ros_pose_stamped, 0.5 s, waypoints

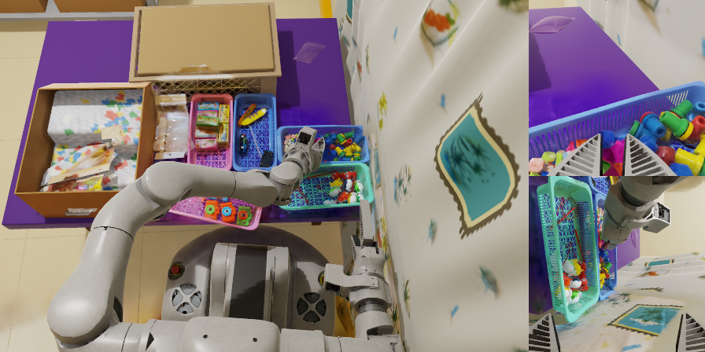R 352 -266 187, 93 -1 -37, 37 1 93, 119. L 673 -176 24, 75 -32 -58, -35 -94 7, 21. Camera -40 -36 1231, 43 1 -90, 6 -100 2
right_pose: {position: {x: 0.3519, y: -0.2662, z: 0.1870}, orientation: {x: 0.584, y: 0.588, z: 0.390, w: 0.402}}
right_gripper: {position: 0.1192}
left_pose: {position: {x: 0.6734, y: -0.1758, z: 0.0243}, orientation: {x: 0.879, y: -0.141, z: 0.442, w: 0.111}}
left_gripper: {position: 0.0213}

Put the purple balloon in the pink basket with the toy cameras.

right_gripper: {position: 0.1190}
left_pose: {position: {x: 0.6698, y: -0.1740, z: 0.0343}, orientation: {x: 0.879, y: -0.141, z: 0.442, w: 0.111}}
left_gripper: {position: 0.0189}
